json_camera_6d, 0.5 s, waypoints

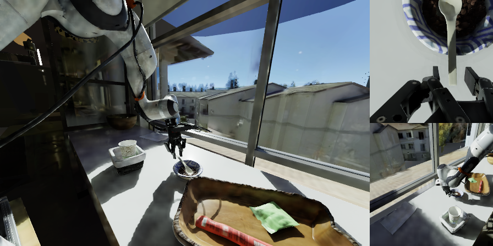R -41 189 677, 14 99 2, -79 12 -60, 40. Camera 388, 2 -97 -22
{"arm": {"position": [-0.041, 0.189, 0.677], "rotation": [0.601, -0.068, -0.797, -0.787, 0.122, -0.604], "gripper": 0.040}}

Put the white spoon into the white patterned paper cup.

{"arm": {"position": [-0.041, 0.189, 0.677], "rotation": [0.600, -0.068, -0.797, -0.788, 0.120, -0.603], "gripper": 0.000}}
